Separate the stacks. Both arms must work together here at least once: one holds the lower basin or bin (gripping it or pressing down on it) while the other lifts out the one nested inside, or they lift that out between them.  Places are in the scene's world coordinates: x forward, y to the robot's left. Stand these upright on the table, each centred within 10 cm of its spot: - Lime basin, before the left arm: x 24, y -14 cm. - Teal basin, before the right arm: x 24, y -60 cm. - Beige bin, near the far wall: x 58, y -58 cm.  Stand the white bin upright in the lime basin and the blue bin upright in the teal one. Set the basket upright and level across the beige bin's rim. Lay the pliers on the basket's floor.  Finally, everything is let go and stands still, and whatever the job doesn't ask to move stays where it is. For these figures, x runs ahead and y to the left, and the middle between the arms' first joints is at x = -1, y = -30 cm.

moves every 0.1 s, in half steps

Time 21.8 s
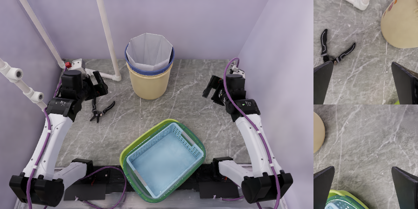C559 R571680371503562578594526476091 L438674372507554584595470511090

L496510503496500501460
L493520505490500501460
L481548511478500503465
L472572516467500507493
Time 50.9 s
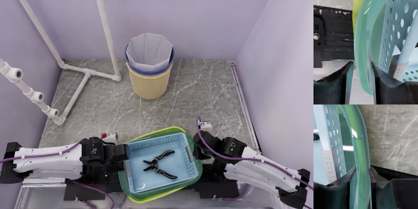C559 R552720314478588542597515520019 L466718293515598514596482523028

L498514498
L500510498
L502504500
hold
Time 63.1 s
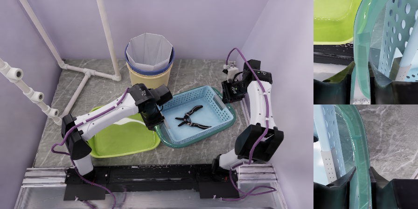C559 R588693369476591534593512534019 L507692333514598515590481540019

R534502537504476514490 L561504499503480506490
R530516536504474514490 L558514495503480506490
R526526537502472516490 L559522491503478506490
R533532544505468518490 L573528491505476505490
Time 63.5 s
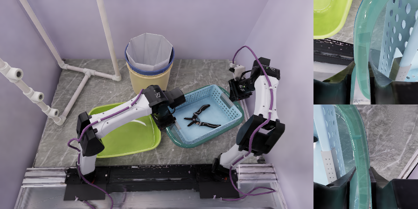C559 R597694373475591532592511538019 L518694332513598515587481545019

R520528539504472516490 L556526494505478505490
R504544538505472518490 L542544494505478505490
R488558538507470517490 L529556492507478505490
R486574544507468519490 L533574493507476505490
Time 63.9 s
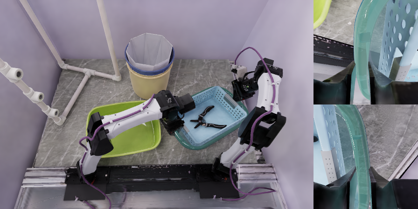C559 R603699375474592529589511544019 L526698330512598515584481551019

R486568543507472519490 L528570496507478507490
R484578541507474519490 L526578498505480507490
R481574535507476519490 L518574499507482507490
R476572532509478519490 L514574498507482507490
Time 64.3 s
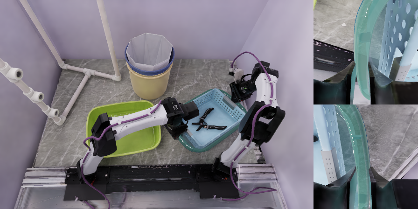C559 R605708378472592527586512550019 L531707329511598516581482556019

R476566532507478519490 L512568498507484507490
R474562528507480519490 L506562501507486507490
R473552524509482519490 L501556504507488507490
R470550519509484519490 L494550503507490507490
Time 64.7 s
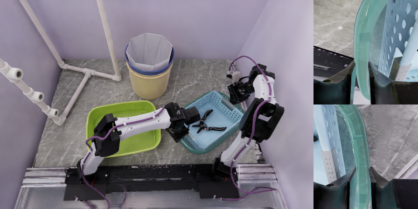C559 R605714380471592526584512552019 L533713328511598516579482559019

R470546517507486519490 L492546503507490507490
R470542519507486519490 L494542503507492507490
R470540519507486519490 L495540505507492507490
R470542517507486519490 L492540503507492507490
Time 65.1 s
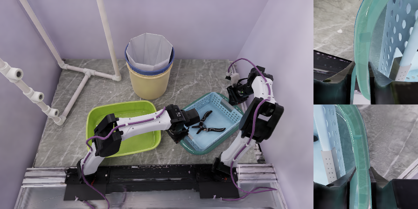C559 R605717380471592526584511553019 L533717328510598517579482559019

R470540515507486519490 L492540503505492507490
R470534515507486519490 L492534503507492505490
R470528515507486519490 L492528503507492505490
R470524515505486519490 L492524503507492505490
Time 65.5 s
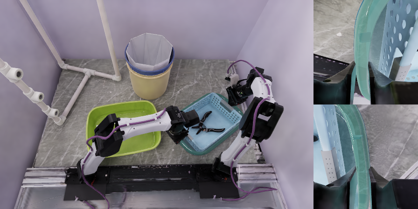C559 R605719381471592527584511553019 L534719329510598517578481559019

R470524513505486519490 L490520500505492507490
R469524511505486521514 L490520500505492507514
R467522511505486521513 L490518500505492507513
R469520511505488519512 L488516502503494506513
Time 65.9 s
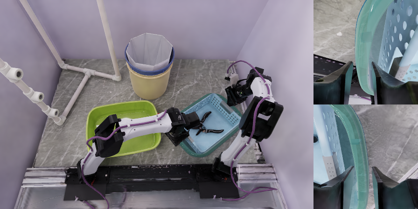C559 R605720383470591529583510555031 L534720327509598518578481559030

R470516500501490518500 L487512508503494506500
R471512494498492516500 L490508512503494504500
R476506489496496513500 L496502513
R482502490496498511500 L495502509
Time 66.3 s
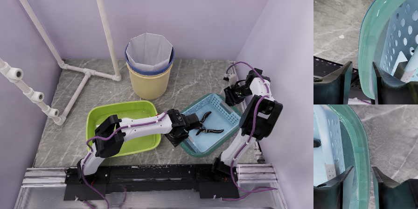C559 R603722384464589529580514558031 L533721327508598520577482561031

R488500490495500507500 L497502505
R493500491
R497500494
R497500494
R497500494
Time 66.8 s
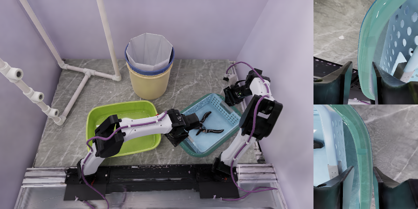C559 R602722383462588528579516559031 L533721328507598520577482561031

R499500494
R497500494
R499500494
hold
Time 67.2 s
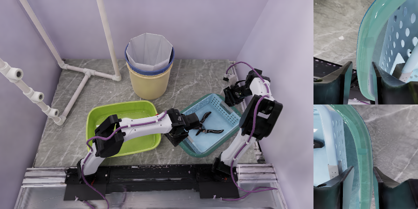C559 R602722383461588528579516559031 L533721328507598520577482561031

hold
hold
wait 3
R502488502 L500488498
R503476504 L497476496
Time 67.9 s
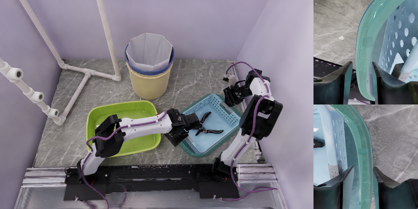C559 R601722382461588527579517558031 L533721328507598520577482561031

R505452505 L495448495
R507430509 L495418495
R507408509 L486384512508506497490
R505396507 L472366526516510496490
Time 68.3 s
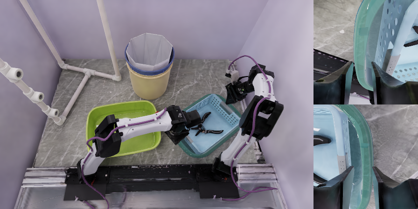C559 R602713383461588526579518558031 L532713328507598520577482561026

R503416504 L452378544520514499492
R502440500 L440382556526516500500
R502464498 L438386562530520498500
R502476500 L456408547526518496500
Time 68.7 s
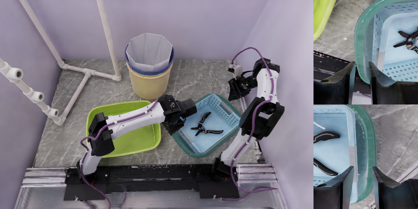C559 R601704382461588525579519558031 L525702336506596528580479555022

R505482509506500497500 L460410546526518496500
R506486513508500497500 L461412550528520498500
R508490515508500497500 L456406559530520498500
R508490515509500495500 L463412550528516496500
